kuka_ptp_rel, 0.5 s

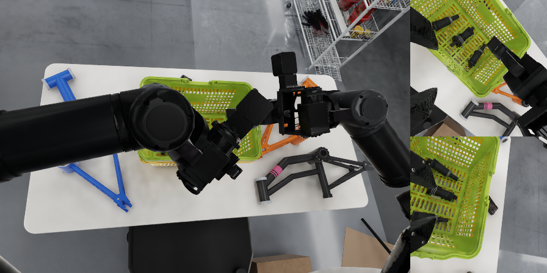R joints -37 -31 41 -105 -113 55 -66, 461 -27 250, 39 33 -86, 28 -93 -23, 50. L joints -75 52 -81 -132 132 52 62, 313 50 314, 25 -31 -92, -73 -68 4, 64. Camera 150 212 894, 33 -21 -92, -7 -98 20

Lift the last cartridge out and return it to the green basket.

R: PTP_REL {A1 1.44, A2 16.59, A3 5.32, A4 21.68, A5 9.07, A6 -14.74, A7 -0.61}
R: GRIP(49.1)
L: PTP_REL {A1 -1.85, A2 8.47, A3 5.53, A4 -3.35, A5 -14.61, A6 9.68, A7 -13.12}
L: GRIP(64.5)
